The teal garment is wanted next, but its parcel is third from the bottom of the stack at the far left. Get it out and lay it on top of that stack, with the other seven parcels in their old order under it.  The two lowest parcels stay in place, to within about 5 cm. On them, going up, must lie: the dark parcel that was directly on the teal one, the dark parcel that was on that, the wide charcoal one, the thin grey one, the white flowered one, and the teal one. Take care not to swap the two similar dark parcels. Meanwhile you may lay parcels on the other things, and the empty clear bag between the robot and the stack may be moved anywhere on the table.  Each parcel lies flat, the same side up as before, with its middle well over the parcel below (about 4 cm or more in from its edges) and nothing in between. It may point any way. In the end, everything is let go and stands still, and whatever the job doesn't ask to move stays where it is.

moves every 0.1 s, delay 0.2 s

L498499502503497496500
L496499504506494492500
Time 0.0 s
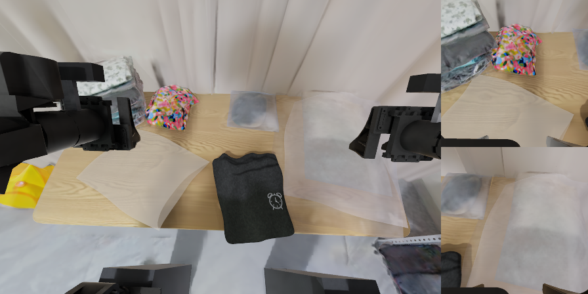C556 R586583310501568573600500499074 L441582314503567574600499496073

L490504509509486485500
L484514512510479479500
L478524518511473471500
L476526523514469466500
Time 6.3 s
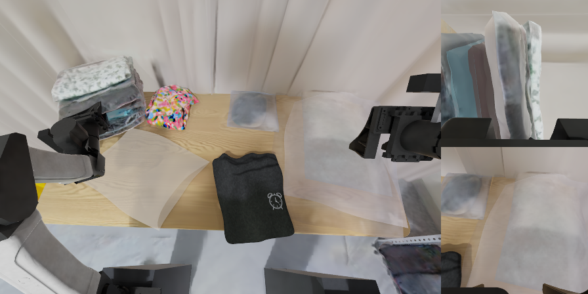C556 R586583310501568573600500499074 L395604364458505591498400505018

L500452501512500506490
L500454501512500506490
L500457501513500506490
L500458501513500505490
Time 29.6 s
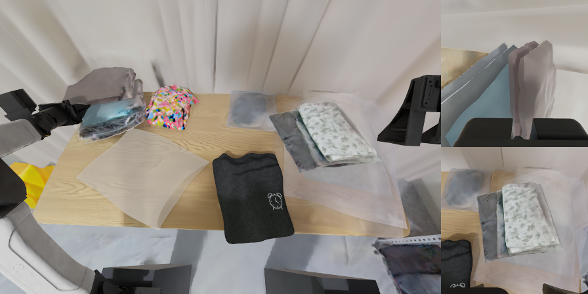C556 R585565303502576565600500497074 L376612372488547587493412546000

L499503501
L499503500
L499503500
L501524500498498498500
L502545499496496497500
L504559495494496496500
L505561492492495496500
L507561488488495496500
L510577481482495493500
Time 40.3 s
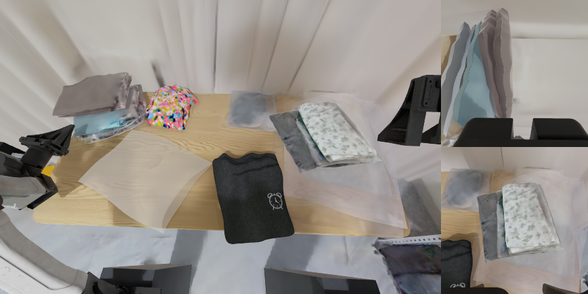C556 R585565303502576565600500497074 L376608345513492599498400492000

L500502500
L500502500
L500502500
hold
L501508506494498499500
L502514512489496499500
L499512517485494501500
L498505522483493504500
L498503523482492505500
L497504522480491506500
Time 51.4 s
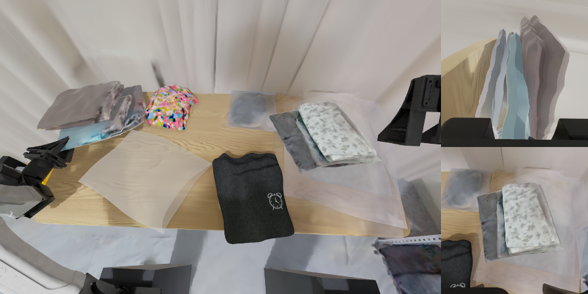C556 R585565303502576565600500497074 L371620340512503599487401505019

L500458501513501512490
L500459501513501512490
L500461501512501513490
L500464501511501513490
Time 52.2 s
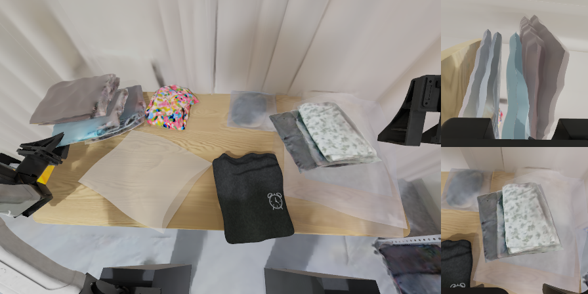C556 R585565303502576565600500497074 L370614341512496599491400497019

L501498500
L500505500
L499508500
L499508500498499498490
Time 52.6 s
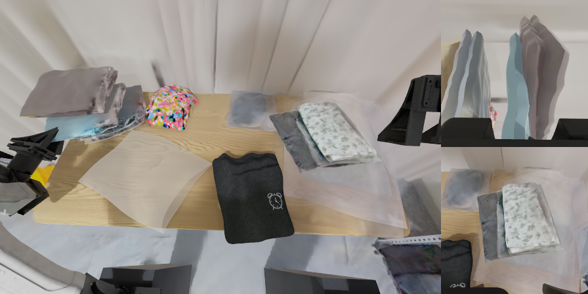C556 R585565303502576565600500497074 L371608340514492599498400492019

L499507500
L502511498495499496490
L506515496492499493490
L511500493492499494490
L516483492493499494490
L527467492495499497490
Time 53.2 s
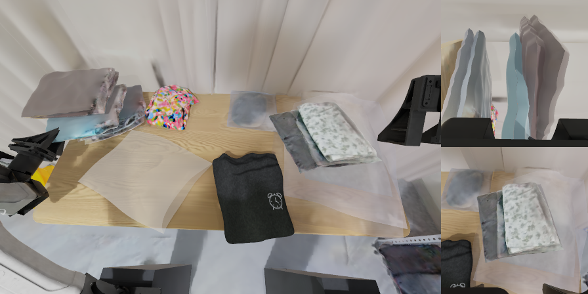C556 R585565303502576565600500497074 L372609340514494599497400494019

L536457494497499500490
L550465495499500502490
L558479497500501503490
L566500499
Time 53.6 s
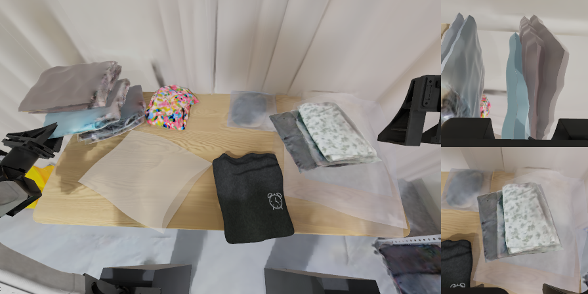C556 R585565303502576565600500497074 L383594337516495599498400496019

L570512500497500498490
L572513500497499499490
L572507500
L571499498502497503490
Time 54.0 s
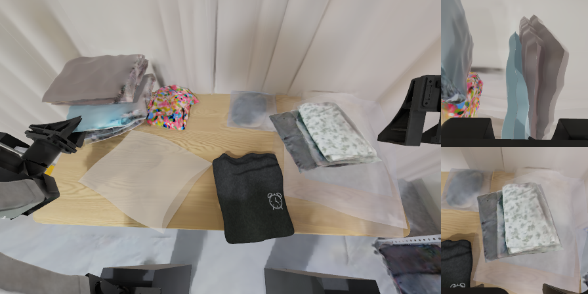C556 R585565303502576565600500497074 L405593337522498598496400498019

L569496498503497504490
L568499497502497503490
L567504497500497503490
L566508496499497503490
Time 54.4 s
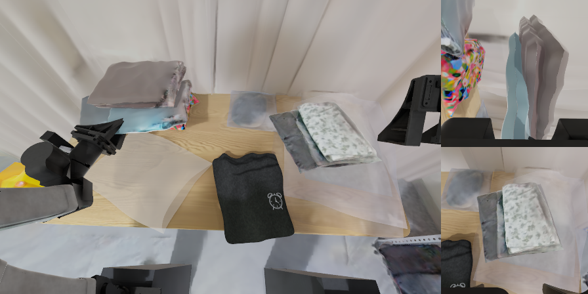C556 R585565303502576565600500497074 L434594337527501596497400501019

L565510496498497503490
L565512501498497503490
L566512506499496504490
L566508506501496504490
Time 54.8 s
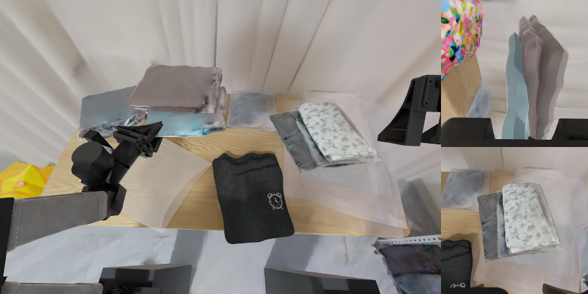C556 R585565303502576565600500497074 L461596335534504594500400505019

L567504506503496504490
L566501509504497503490
L566498510506496502490
L566496510506496501490
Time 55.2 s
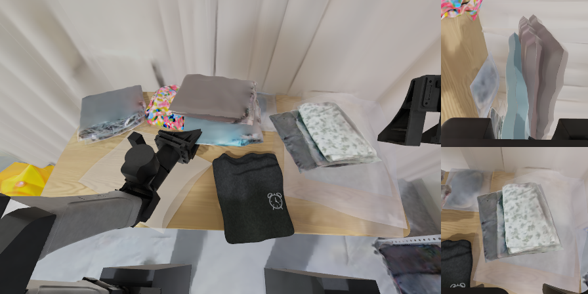C556 R585565303502576565600500497074 L489600332539510591505401509019

L566496510507496500490
L565498509506497499490
L565500508506497499490
L563503508505497499490
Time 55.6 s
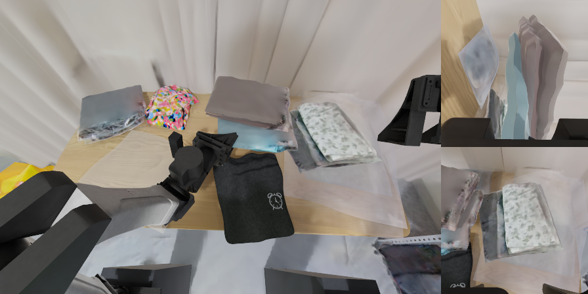C556 R585565303502576565600500497074 L517602330543510589510401507019

L563505507505498499490
L561507507504498499490
L560509507503498499490
L559511506502498498490
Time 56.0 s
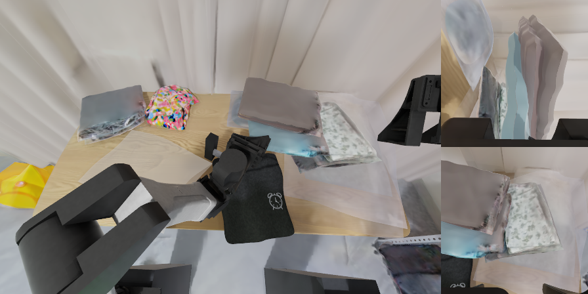C556 R585565303502576565600500497074 L540604329547510588512401505019

L559515505501498498490
L555519504500498498490
L551522504499499498490
L541523504499499497490
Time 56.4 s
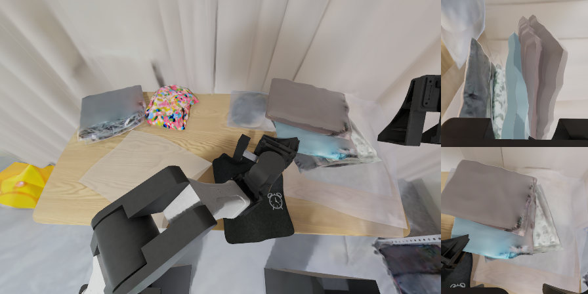C556 R585565303502576565600500497074 L561605329548507587511401502019

L534524504498498497490
L519521505498498497490
L508518506497497497490
L501516506497497498490
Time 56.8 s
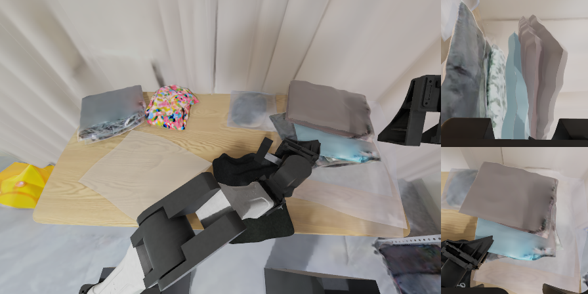C556 R585565303502576565600500497074 L573607328550506586508400502019

L500516506498497498490
L500516506498497498490
L500516506499497499490
L500516506
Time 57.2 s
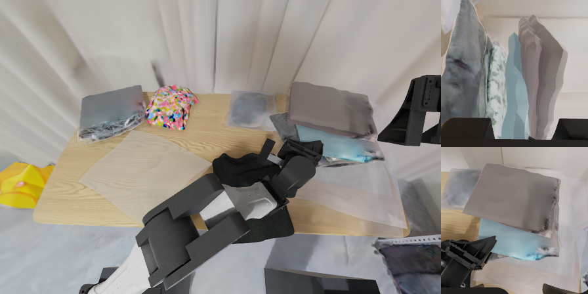C556 R585565303502576565600500497074 L574607328550506586506400504019

L499515505
L498513503
L498511502
L498508502
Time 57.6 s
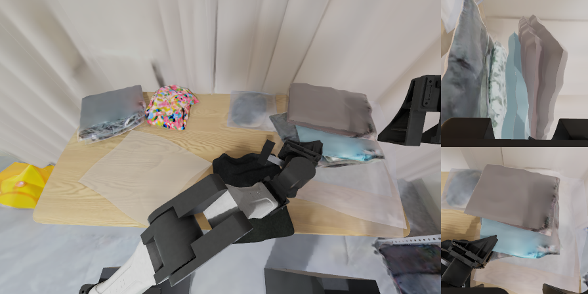C556 R585565303502576565600500497074 L575609329549505587503400504019

L497507502
L497507502
L498507502
L498506501
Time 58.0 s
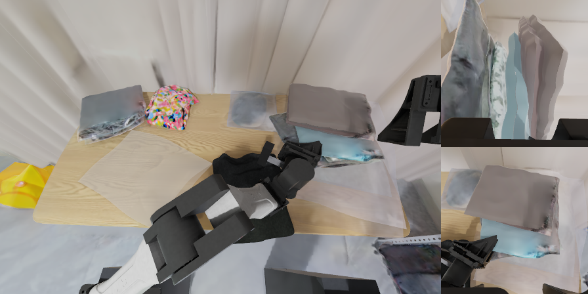C556 R585565303502576565600500497074 L575609329548505587502400504019

L499506500
L499506500
L499506500
L499506500
L500506499
L500505499
L500505499
L500505500
L500505500
L500505500
L500505499
L500505499
L500505499
L500505499
L500490499498501500507
L500475499497502499500
L500484499492502503522
L501493498488502506521
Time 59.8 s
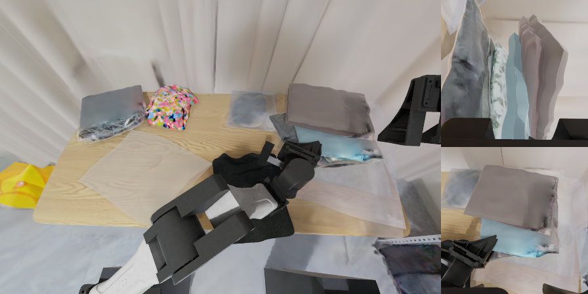C556 R585565303502576565600500497074 L574610329548505588503400504019

L501499498486501508529
L500503498485501507513
L499500497488501504508
L498499496490501502500
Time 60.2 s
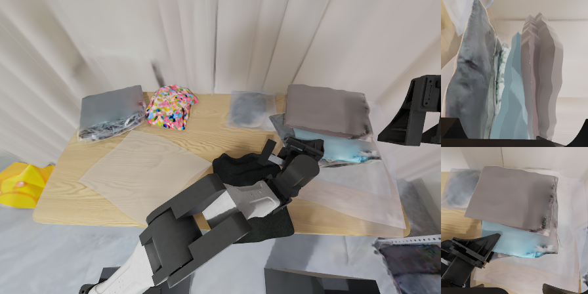C556 R585565303502576565600500497074 L575611330547515587511401511058

L497500496492501501500
L497497496493501500500
L498495496493501500500
L498495496493501500500
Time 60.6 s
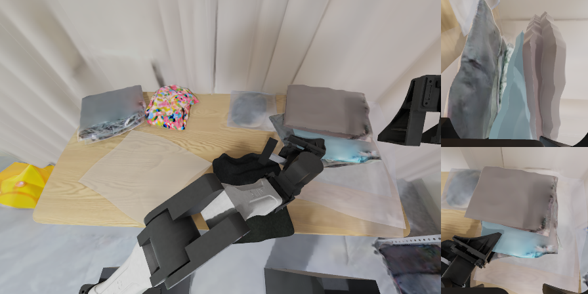C556 R585565303502576565600500497074 L575612330546518587513402514056

L498495497494501500500
L499498497496502500500
L500499498
L501498499
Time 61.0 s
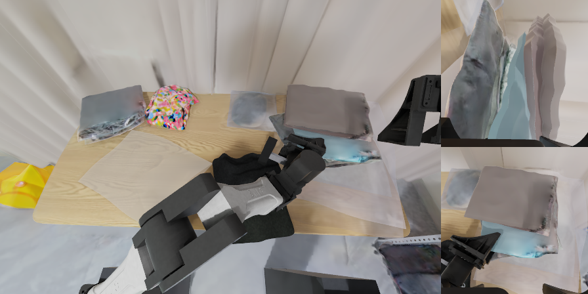C556 R585565303502576565600500497074 L574611329546522586513402518056

L501498499
L500498500
L500498500
L500498500
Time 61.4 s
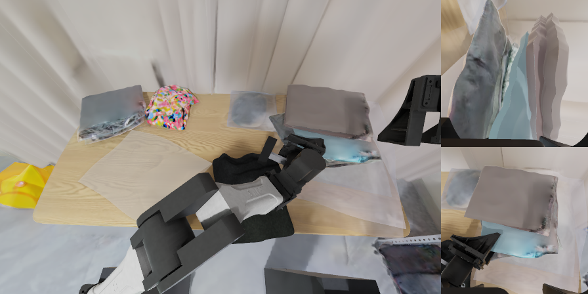C556 R585565303502576565600500497074 L574611329546524585513403520056

hold
hold
L496501497502498499507
L492503493503496499507
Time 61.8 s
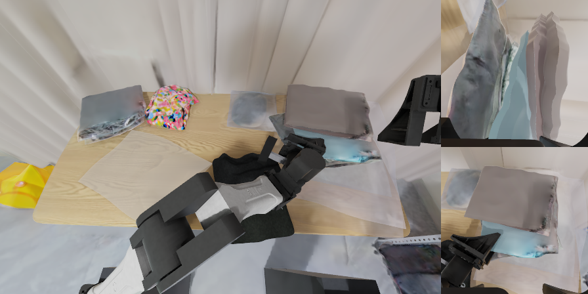C556 R585565303502576565600500497074 L574611329547524585513403520056

L487503484502496499507
L484505477502497500500
L481505471501497500500
L482504465501497500500
